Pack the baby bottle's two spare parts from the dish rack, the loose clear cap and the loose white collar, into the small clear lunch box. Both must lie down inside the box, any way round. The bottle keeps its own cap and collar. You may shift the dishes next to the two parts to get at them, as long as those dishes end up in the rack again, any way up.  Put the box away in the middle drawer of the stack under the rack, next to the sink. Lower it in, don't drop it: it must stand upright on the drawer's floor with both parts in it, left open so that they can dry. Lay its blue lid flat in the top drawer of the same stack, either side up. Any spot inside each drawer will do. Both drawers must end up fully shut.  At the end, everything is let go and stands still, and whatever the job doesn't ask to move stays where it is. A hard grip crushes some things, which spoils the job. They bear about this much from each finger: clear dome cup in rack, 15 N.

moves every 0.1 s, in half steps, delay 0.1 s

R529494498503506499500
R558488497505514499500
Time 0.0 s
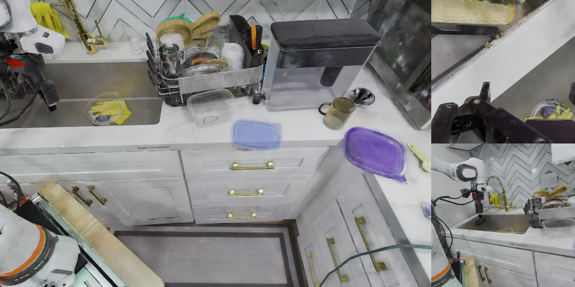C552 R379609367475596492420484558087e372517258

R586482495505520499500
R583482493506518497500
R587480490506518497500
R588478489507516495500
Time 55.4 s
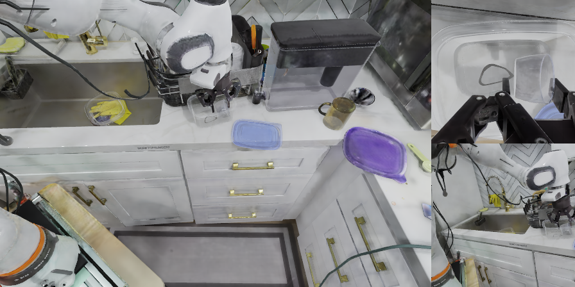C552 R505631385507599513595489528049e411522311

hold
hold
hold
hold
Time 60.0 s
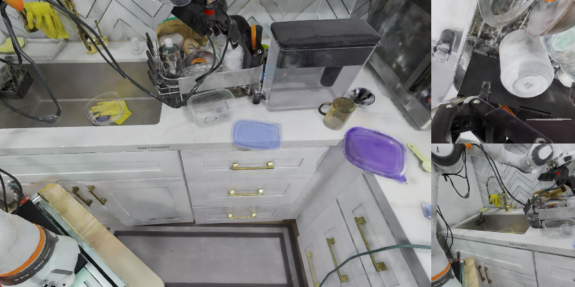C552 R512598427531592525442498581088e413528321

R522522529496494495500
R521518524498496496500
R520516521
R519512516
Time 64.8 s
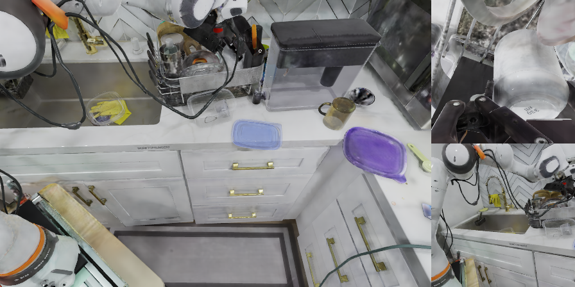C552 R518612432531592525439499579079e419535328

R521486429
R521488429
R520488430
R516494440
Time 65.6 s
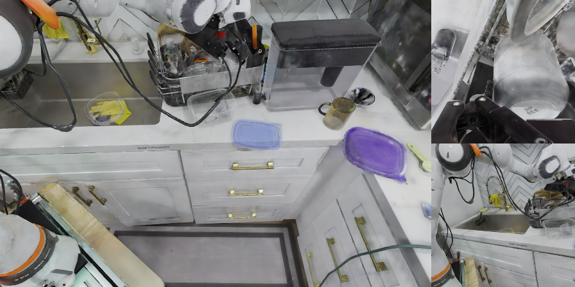C552 R519612427531591526438499579079e418533325

R513502459
R513502459
R513502459498504499514
R513502459498504499509
R513502459498504499509
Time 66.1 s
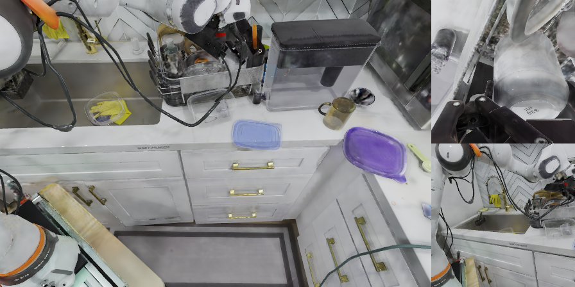C552 R520612427532591526439499579084e419533324

R508504458
R492502470
R478500482
R477502484494498503500
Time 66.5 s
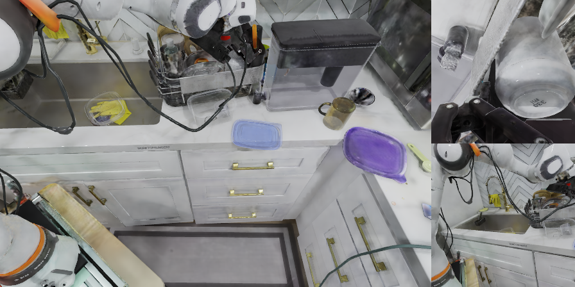C552 R524612423534590526440499580087e419532324

R476504486494498503500
R478504487494498503500
R481506489
R487506490
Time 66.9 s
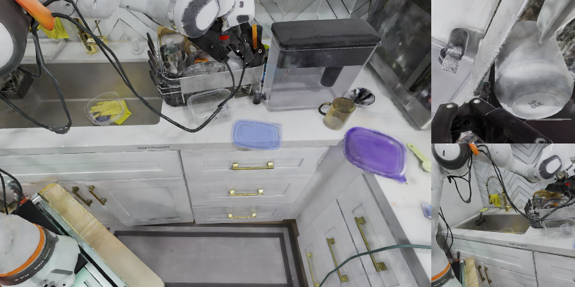C552 R522612422533591525439500580087e418531323

R493506496
R496506502
R499506506
R499506509
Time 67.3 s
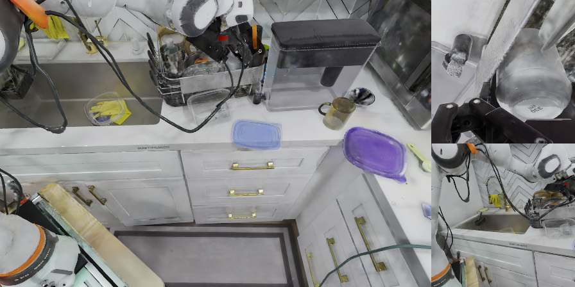C552 R521612420532592524439501579087e417530322

R499506509
R499506509
R499506509
R499506509
R499506509
R499506509
R499506509
R499506509
R499506509
R495486504
R489466498
R487446495
R484426491
R494412503513512505500
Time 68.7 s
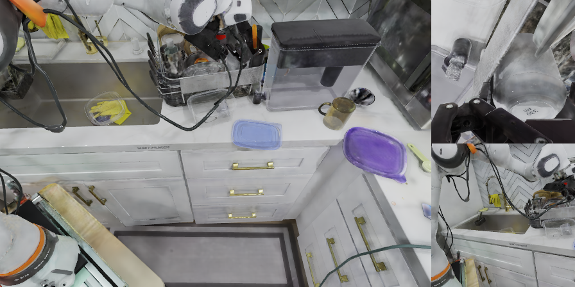C552 R518611420530593522439501579087e417530321

R504406516522522513500
R508414535532530521500
R513424549536532526500
R512444567538534527500
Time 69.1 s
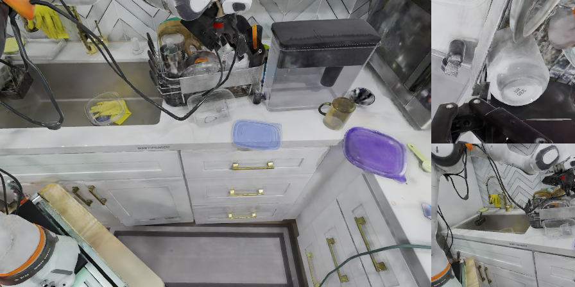C552 R517602422525593528450488586087e416529320

R511462585538534527500
R509478600538536527500
R509486607539536528500
R510486610540536526490
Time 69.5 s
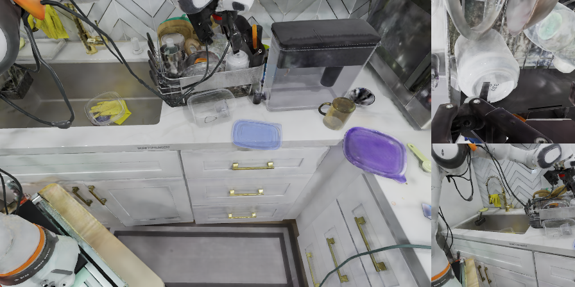C552 R514601432517591538468469590087e418532323

R515480609540536526490
R518494603538532522484
R523512595533528519493
R529514584527524513494
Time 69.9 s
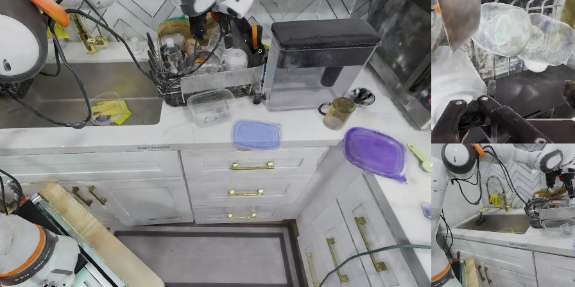C552 R512603444512588547485455588073e421536327

R532498560522516506500
R535492548520512502488
R533488538516508500488
R532488533514506499488
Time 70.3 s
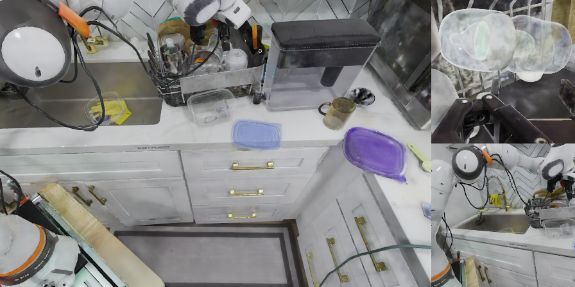C552 R512609451511586550494450587060e423542332

R531490530514504499500
R532488528513504498500
R532486528513504498500
R532484525513504498500
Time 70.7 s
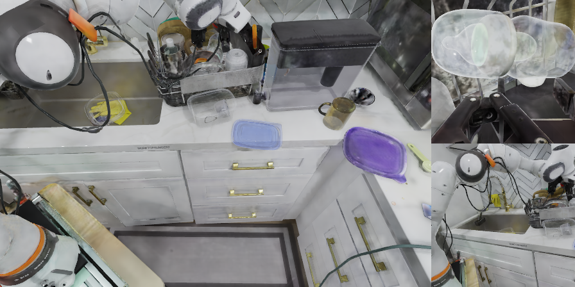C552 R512613453510586550494450587058e425545334

R532482525513504498500
R530482524513504498500
R529476522513504498500
R528472519513506498500
